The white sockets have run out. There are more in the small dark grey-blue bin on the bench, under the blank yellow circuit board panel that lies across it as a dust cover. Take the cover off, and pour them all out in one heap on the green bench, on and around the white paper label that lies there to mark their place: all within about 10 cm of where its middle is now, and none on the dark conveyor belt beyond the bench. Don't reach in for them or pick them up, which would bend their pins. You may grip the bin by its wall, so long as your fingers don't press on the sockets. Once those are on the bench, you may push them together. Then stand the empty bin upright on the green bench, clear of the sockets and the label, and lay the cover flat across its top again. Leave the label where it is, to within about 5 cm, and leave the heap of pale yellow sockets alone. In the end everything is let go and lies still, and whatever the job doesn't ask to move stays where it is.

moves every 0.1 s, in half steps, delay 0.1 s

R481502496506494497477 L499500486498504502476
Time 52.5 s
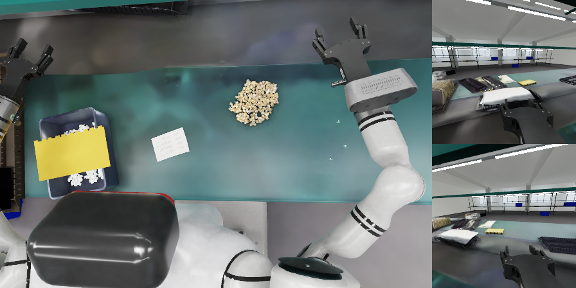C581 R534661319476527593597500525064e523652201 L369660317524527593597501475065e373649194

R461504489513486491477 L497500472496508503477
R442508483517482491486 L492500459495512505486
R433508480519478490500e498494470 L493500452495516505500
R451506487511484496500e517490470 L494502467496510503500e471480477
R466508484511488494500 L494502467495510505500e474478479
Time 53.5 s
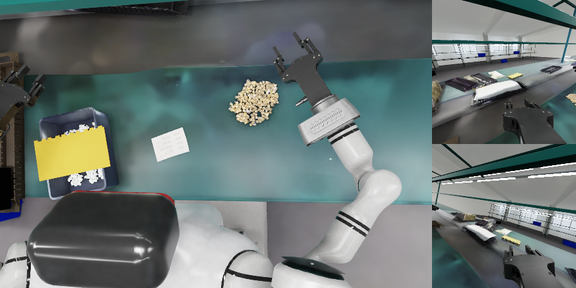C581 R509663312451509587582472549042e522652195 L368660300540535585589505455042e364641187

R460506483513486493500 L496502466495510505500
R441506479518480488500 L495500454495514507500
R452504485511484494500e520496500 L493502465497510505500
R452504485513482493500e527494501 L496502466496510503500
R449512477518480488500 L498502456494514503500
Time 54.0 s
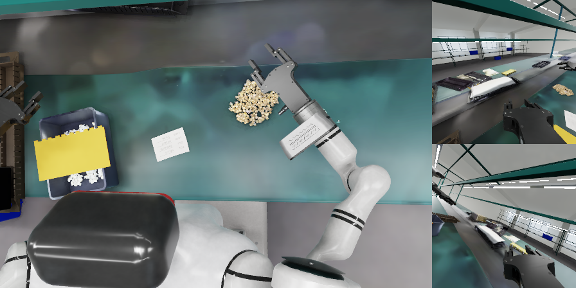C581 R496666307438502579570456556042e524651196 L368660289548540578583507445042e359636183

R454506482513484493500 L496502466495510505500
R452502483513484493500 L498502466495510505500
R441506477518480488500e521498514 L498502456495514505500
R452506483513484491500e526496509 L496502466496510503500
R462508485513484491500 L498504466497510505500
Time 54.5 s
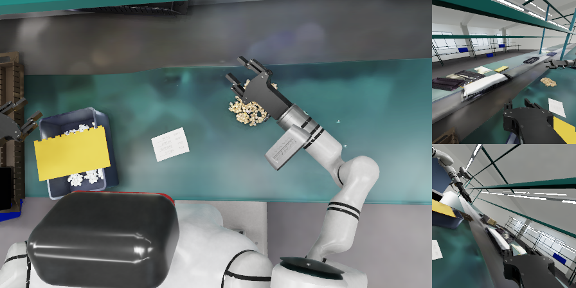C581 R483667301427498568557443559042e526651199 L367661280554544571577507437042e356632182

R445510478518480488500 L498504456495514505500
R452504481513482491500 L496502466494510503500
R453506480513484491500 L496502466497510505500
R442510474518478488500e515498524 L498506456495514505500
R452508481513482491500e520496519 L498504466494510503500
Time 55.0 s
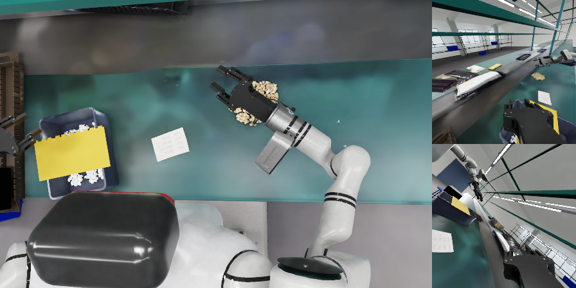C581 R471670296417497556541430558042e528652203 L367662271560549564570508429042e353629180

R460506483513484491500 L498504468497510505500
R446510476518480486500 L498506456495514505500
R455506478513484491500 L498504466494510503500
R453506480515484491500 L498504468497510505500
R442512472518478488500e508498529 L500508455495514505500
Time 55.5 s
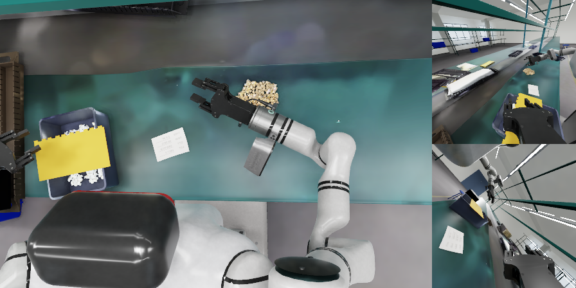C581 R458673291409500541524418552042e530651209 L367663261564554555561508421042e351625179

R453506478513482491500e513496524 L498506466494510503500
R460508483512486490500 L499506465496510503500
R446512476520480486500 L500510455495514505500
R455506480515484491500 L499508465494510503500
R455508480513484491500 L500508467495510505500
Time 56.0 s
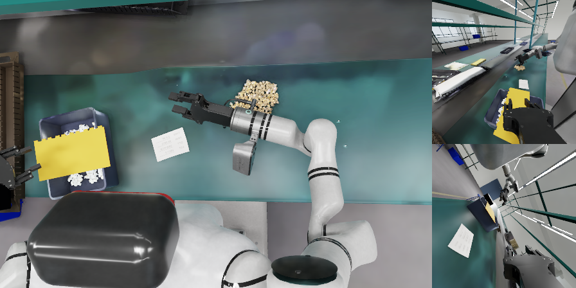C581 R445675284403504526508410543042e530651215 L367665251568558546552506415042e349622178

R444514472518478488500e502496534 L500512455495514505500
R455508478515484491500e506494529 L499510465495510505500
R460510483515486491500 L499512465495510505500
R446514476518480488500 L500514457495514505500
R455508478513484491500 L499512465494510503500
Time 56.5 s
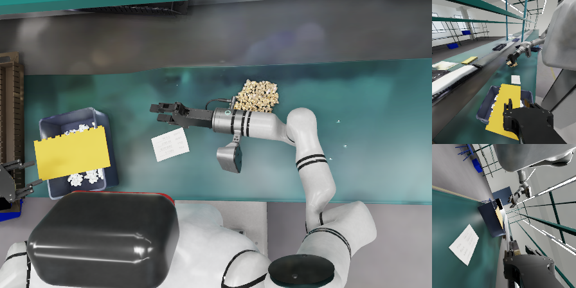C581 R433679278401511510492405529042e529650222 L367668241570562536542505409042e348619177

R457508478515484491500 L500512467494510503500
R446514472520478486500e496490542 L502518457493514505500e494476489
R455506478515482491500e499490537 L502514467495510505500e494474489
R462506483515486491500 L499514474497508505500
R459514479514484489500 L503518471497510505500
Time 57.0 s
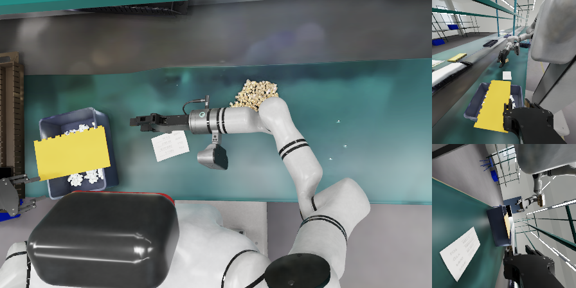C581 R422682272402520498480403514042e527649230 L368672233571566527532504405042e347616176

R457508476515484491500 L502520469494510503500
R473504489509492494500 L503510481496506501500
R478502490507492497500e501488526 L502510489496504503500e494488499
R477506488507490497500e500486533 L502514491498506502500e494488499
R482506493507492495500 L500514492498506502500
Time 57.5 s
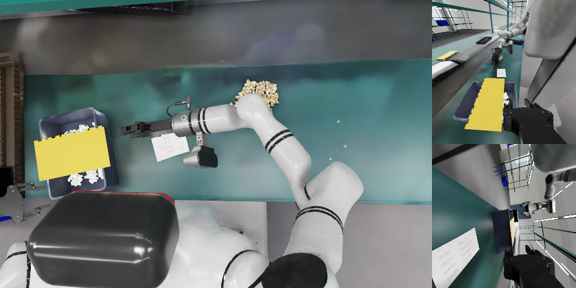C581 R415683268404525490474403504042e525648236 L369675229571568520527501404042e347615175

R485506495505494495500 L501510494
R486504492506494497500 L499510496498504502500
R486504492504496497500 L501510496
R484504493504496497500 L501510496498504502500
R484504493506494497500e498488523 L503510495
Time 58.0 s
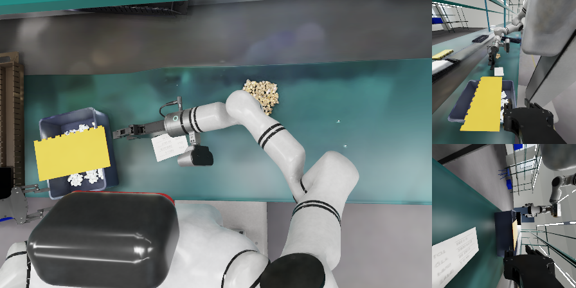C581 R411685266405529487471404497042e523646240 L369678227570569517523500403042e347615176

R488502492504496497500e502486522 L502508498
L502504498
Le496492501
Le496492501
hold
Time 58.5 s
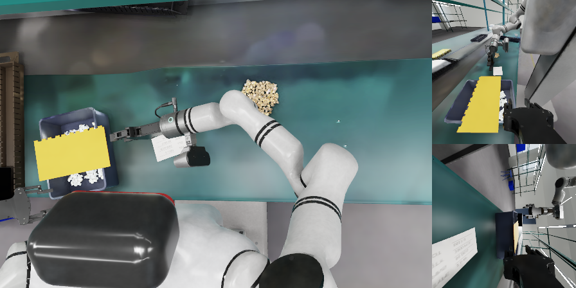C581 R409685265406531485469405496042e523645242 L369679227570569516522500403042e347615175

hold
hold
R489504498 L504510501
R479508496500502502500 L507520505
R466512490501504504500 L512534508
R459516488499506504500 L514540510
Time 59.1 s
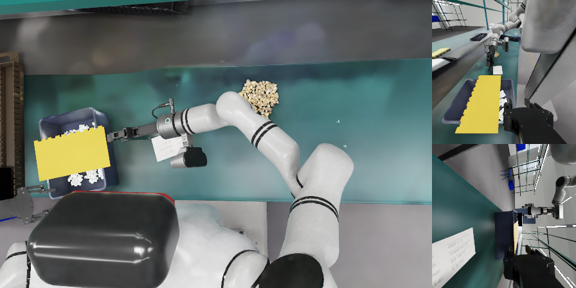C581 R406686265405530487471405495042e521645242 L370683227570570516522500402042e347616176

R474510491 L509524506
R477508494e489498506 L505522503
R475510497500504502500e485498507 L503528504
R473508495 L505528503
R483504497 L503516504
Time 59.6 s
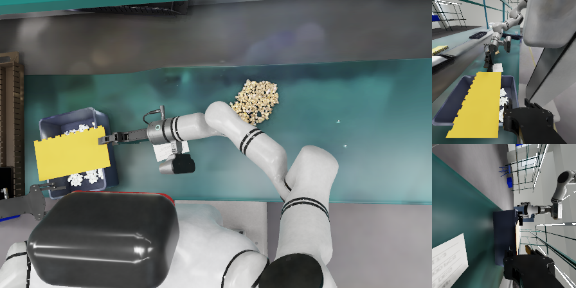C581 R399689263405528490472404497042e516647241 L372690228570570516522500402042e348620177

R485504499 L502514502
R486504501 L502516502
R485502499 L502516502
R484502499e492494512 L500514502
R484504499e492492514 L500516502
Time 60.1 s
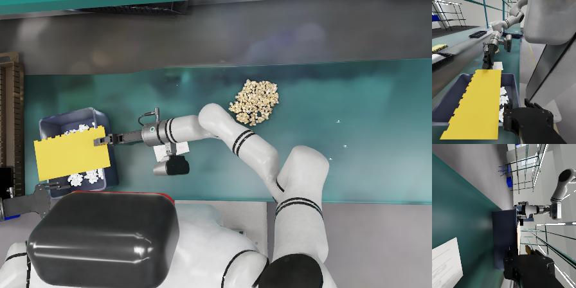C581 R395690263404528490473404497042e513647241 L372693228570569516522500402042e349621178

R488506500 L502516502
R492504502 L502510502
R496500499
hold
hold
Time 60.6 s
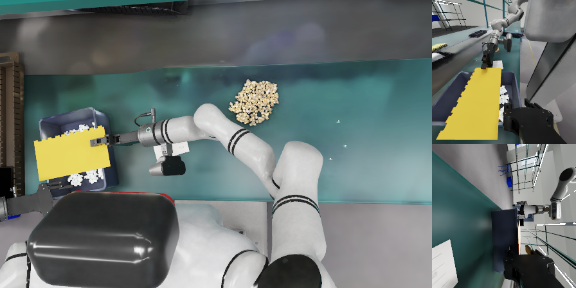C581 R393690262404528490472404497042e511646243 L372695228570569516522500402042e349623179

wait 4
R500500500498502500460 L500500500500502500460
R500500500498502500460 L500500500500502500460
R500500498500500500471 L500500498500500500472
R500498498500500500491 L500500498500500500492
R500502498500500500495 L500498500500500500495
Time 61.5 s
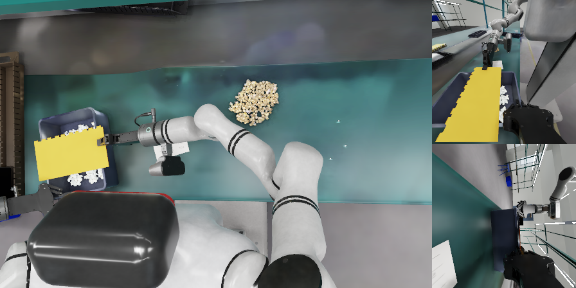C581 R393690263404527490473404497006e511646242 L372695228570569516522500402005e349623179

R500504500500500500495 L500498500500500500495
R502504500500500498495 L498500500500500500495
hold
hold
hold
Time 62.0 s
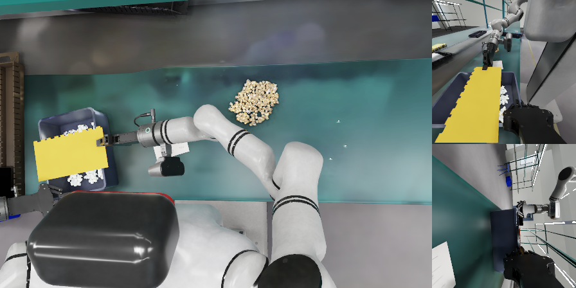C581 R393690262404527490473404498006e512646242 L372695228570569516522500402005e349623179

hold
R503482504501500504495
R505462505500502508495
R510438508498504513495
R517430513498506513496
R514452511498504509500
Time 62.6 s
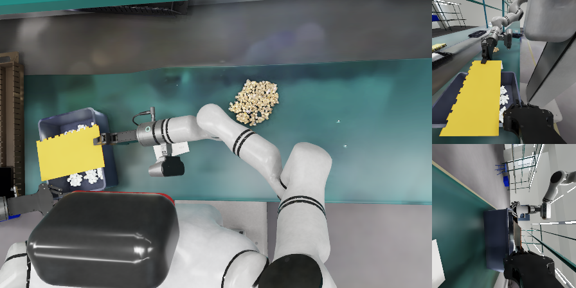C581 R395680263403521492479402498002e516646242 L372695228570569516522500402005e349622179

R518460509498504509500 L500490500
R518454507498504511500 L500480500
R518456509498504511498e527492505 L502478500
R516464509498502509498e524490508 L504482499
R509474506497502505498 L504488501
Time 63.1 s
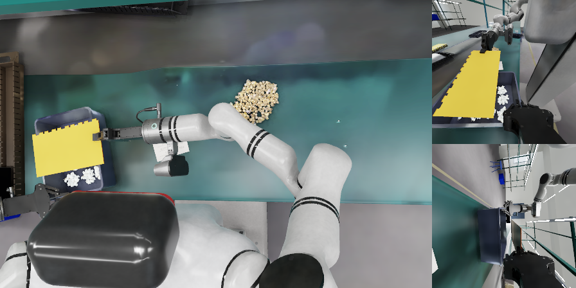C581 R399673265401516494484401498002e523645242 L372692228570570516522500402005e349621178

R513466506498502509498 L504478501
R522456506498502511498 L504464501
R516468507498502509498 L502474500
R504482501 L502492500
R500490500 L504498499
